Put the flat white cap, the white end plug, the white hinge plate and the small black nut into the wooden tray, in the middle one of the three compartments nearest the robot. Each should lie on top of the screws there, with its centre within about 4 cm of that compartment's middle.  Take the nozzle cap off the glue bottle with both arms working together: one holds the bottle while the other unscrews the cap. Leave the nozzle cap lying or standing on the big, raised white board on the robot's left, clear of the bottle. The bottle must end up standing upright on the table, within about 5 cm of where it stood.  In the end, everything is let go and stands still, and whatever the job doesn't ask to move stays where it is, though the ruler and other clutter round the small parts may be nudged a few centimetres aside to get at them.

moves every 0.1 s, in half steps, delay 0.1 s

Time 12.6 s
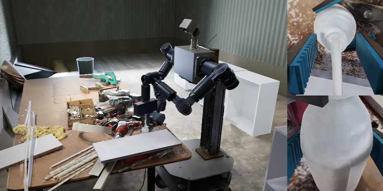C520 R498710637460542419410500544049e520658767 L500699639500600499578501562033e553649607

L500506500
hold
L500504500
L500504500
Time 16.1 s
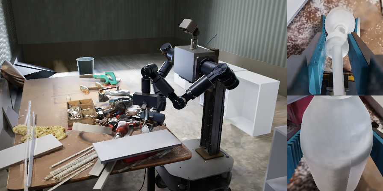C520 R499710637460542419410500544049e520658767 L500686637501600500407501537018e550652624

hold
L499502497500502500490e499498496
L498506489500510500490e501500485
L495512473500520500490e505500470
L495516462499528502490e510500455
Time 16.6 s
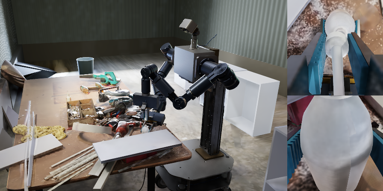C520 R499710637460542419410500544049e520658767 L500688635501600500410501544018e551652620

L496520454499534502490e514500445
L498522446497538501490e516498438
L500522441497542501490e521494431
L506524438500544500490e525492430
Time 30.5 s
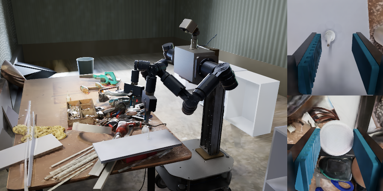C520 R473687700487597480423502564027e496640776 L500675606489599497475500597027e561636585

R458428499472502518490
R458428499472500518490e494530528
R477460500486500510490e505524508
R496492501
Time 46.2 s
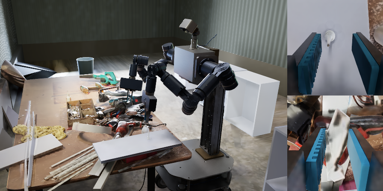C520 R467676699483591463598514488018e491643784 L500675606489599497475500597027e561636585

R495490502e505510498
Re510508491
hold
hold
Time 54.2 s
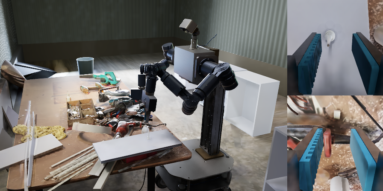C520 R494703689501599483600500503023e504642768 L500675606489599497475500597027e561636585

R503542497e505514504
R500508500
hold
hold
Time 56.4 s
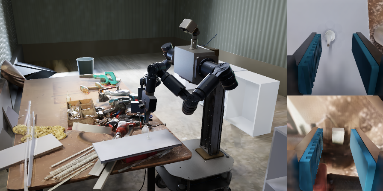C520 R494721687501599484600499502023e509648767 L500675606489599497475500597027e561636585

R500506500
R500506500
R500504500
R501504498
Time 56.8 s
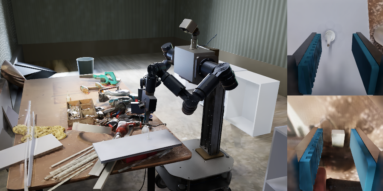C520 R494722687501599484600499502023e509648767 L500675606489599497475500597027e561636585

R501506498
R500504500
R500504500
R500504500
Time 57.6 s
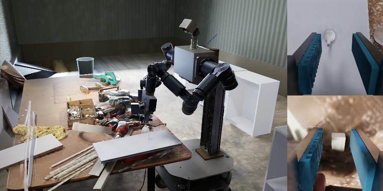C520 R494723687501599484600499502023e510648767 L500675606489599497475500597027e561636585

R500504500
R500500500
R500500500
R501494504
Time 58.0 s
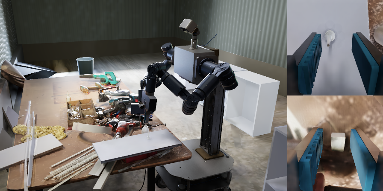C520 R494723687501599484600500503023e510649767 L500675606489599497475500597027e561636585

R501482509
R500478506
R500488500e496496499
hold
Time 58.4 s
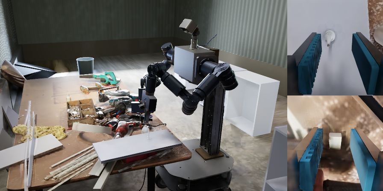C520 R494721688501599484600499502023e509649768 L500675606489599497475500597027e561636585

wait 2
R501500498
R499502497
R499502497
R501502496
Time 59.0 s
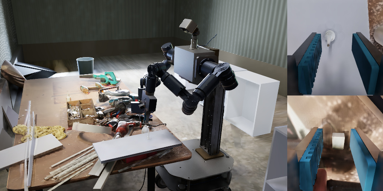C520 R494721688501599484600499502023e509649768 L500675606489599497475500597027e561636585

R501502496
R501502496
hold
R500502500
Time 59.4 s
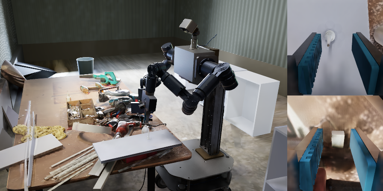C520 R494721687501599484600499501023e509648767 L500675606489599497475500597027e561636585

R500504500
hold
hold
hold
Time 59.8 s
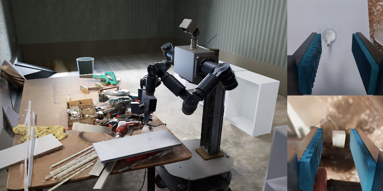C520 R494722687501599484600499502023e509648767 L500675606489599497475500597027e561636585

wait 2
R503502499
R503504499
R503504499500498500500
R503504499
R503504499
hold
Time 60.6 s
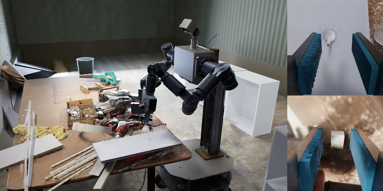C520 R494723687501599484600499502023e510648767 L500675606489599497475500597027e561636585

R500504500
R500504500
R500504500
hold
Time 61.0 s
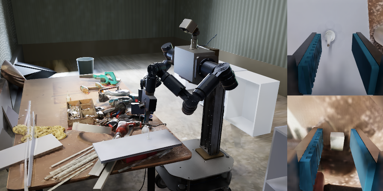C520 R494723687501599484600499502023e510649767 L500675606489599497475500597027e561636585

hold
hold
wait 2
R502500501500500500484
R502500501500500500484
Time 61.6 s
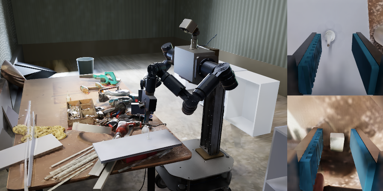C520 R495723687501599484600499503010e510649767 L500675606489599497475500597027e561636585

hold
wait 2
R499482504
R500464506498502499500
R498432510
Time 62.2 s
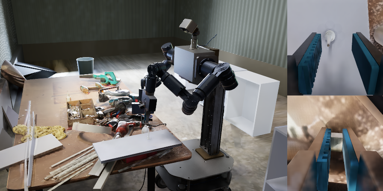C520 R495720687502599483600499502010e508648768 L500675606489599497475500597027e561636585

R498408518
R484402520497500501500
R471404521494500504500
R447414523486500508500
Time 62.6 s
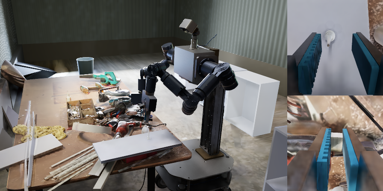C520 R492699691500598481600500502010e501644773 L500675606489599497475500597027e561636585

R428428523481500512500
R421432524480500514500e469514544
R420432526481500512500e477516539
R423434525481502512500
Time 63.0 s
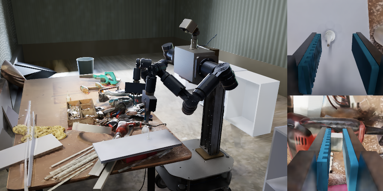C520 R476683696492594466600510502010e493644782 L500675606489599497475500597027e561636585

R421434524481502512500
R454462515489500507500
R490492505e504508499
Re509510493
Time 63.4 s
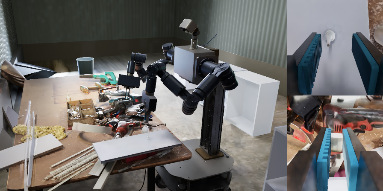C520 R466675699486590458599516501010e489644788 L500675606489599497475500597027e561636585

hold
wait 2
R497500501e500502500
R494502500499498502500e500502500
R487502500501494504500e500502500
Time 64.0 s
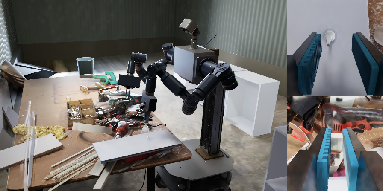C520 R466675699486590458599516502010e490645787 L500675606489599497475500597027e561636585

R481504499502492507500e499500502
R475506499503490510500e499500502
R468506501502488511500e499502504
R465508502502486513500e498504506
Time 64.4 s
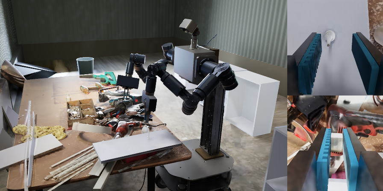C520 R461676699484589458597523510010e490645787 L500675606489599497475500597027e561636585

R460510505503484516500e498502506
R454510504506482519500e499502504
R449512505508480520500e499500504
R448512509508478520500e498502506
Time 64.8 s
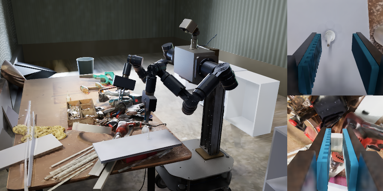C520 R451679700477588459590535525010e489645788 L500675606489599497475500597027e561636585

R445512512509478522500e497504508
R440516514511476523500e497502508
R438516518513474524500e497502508
R437516520515474524500e497504508
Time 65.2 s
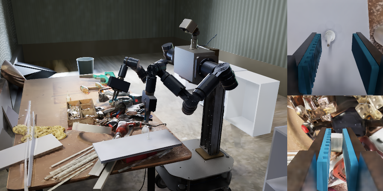C520 R438681703469587461575547546010e489646790 L500675606489599497475500597027e561636585

R434516523516474527500e498504506
R435516527516472527500e497504508
R436518530518472526500e497502508
R435516532523472525500e499500504
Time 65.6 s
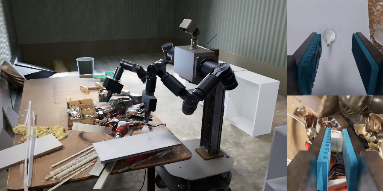C520 R424685709460584464552553567010e488646791 L500675606489599497475500597027e561636585

R436516534525472526500e497498503
R438518535525472526500e497502508
R439516538525472524500e498502506
R441516540526472522500e498502506
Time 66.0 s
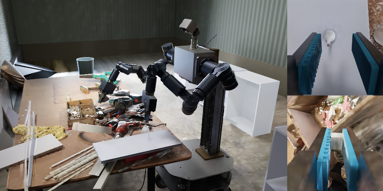C520 R410689716451582470524546586010e488647793 L500675606489599497475500597027e561636585

R445516540527472520500e498502506
R449514541529474521500e498502506
R451514542529474521500e497502508
R453514540527474518500e497502508
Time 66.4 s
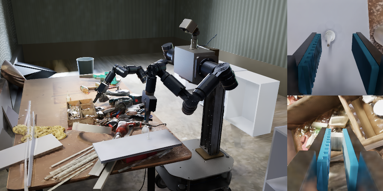C520 R399692725444579476498528596010e487647794 L500675606489599497475500597027e561636585

R458514540526478516500e498500506
R463512538525480513500e499500504
R465510536525480513500e499500502
R469508533524480511500e499500504
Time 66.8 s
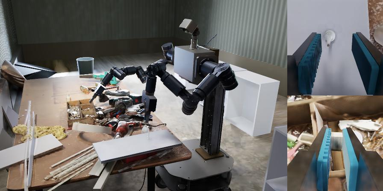C520 R390694733438576481478506597010e487647795 L500675606489599497475500597027e561636585

R473508528522484510500e499500502
R478508526518486509500e499502504
R482506521515488505500e499502504
R485506518511492504500e499500502
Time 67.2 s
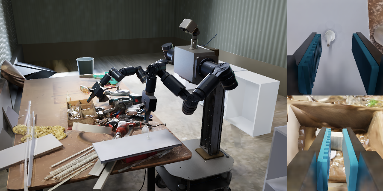C520 R385697739436575485468491594010e487647796 L500675606489599497475500597027e561636585

R491504512509494503500e501504504
R495502507506496502500e501502503
Re501504503
hold
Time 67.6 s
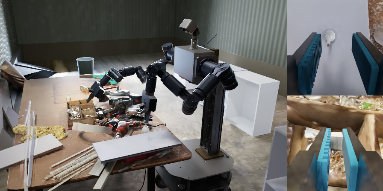C520 R384697741435575486465486592010e487647796 L500675606489599497475500597027e561636585

hold
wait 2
R497512501
R497524501
R498526499
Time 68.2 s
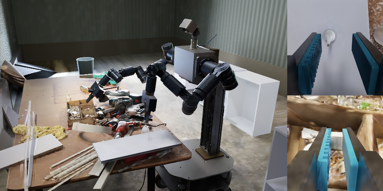C520 R383699741435575486465486593010e487647795 L500675606489599497475500597027e561636585

R498518499
R498518499501500498500
R497526501
R498528499501500496500
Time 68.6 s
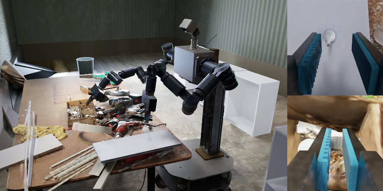C520 R382704742435575487465486593010e488647794 L500675606489599497475500597027e561636585

R498518499
R500518500
R498524499
R498522499
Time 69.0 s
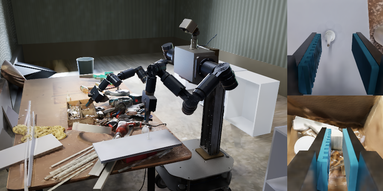C520 R382708742436576487464485592010e488646791 L500675606489599497475500597027e561636585

R501514498
R501510498
R502508501499502497510
R502504501497502497510
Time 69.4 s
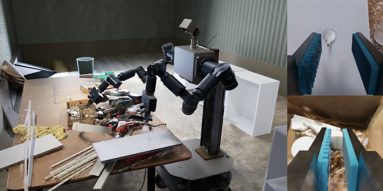C520 R381710741436576487463484591016e489646789 L500675606489599497475500597027e561636585

hold
hold
hold
hold
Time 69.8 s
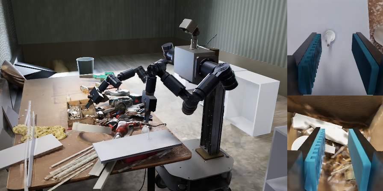C520 R381710741436576487462484591019e488645790 L500675606489599497475500597027e561636585

R506462500
R511422500
R524418494502502501504
R538422484499500502500
R549432475499500504500e496508522
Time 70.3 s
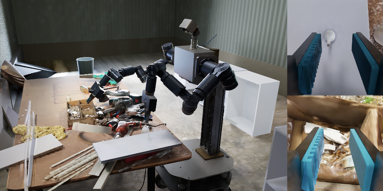C520 R387693738437576486463487592023e487646795 L500675606489599497475500597027e561636585

R557438472
R558442470499500504500
R558440468
R558440468501500503500
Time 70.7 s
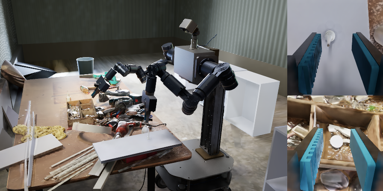C520 R400681732435575486465486593023e487647796 L500675606489599497475500597027e561636585

R559440466501500504500e516502468
R533466480e513508477
R508494495
hold
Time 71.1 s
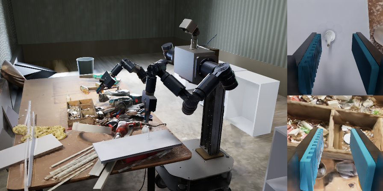C520 R407672727433573486465486592023e489647792 L500675606489599497475500597027e560636585

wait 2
L494504504e496500505
L480516514501508498500e488502515
L464530527503518497500e480504525
L455542537503524497500e476504536
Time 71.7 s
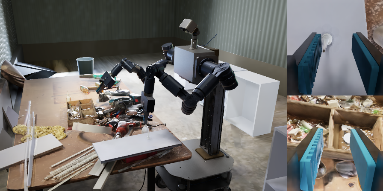C520 R407672727433573486465486592023e489648792 L496678609490600499482500598027e558636588

L448552543501528496500e472506543
L444560548501532498500e469504550
L446562548501534498500e470504553
L453562542497534497500e472502554
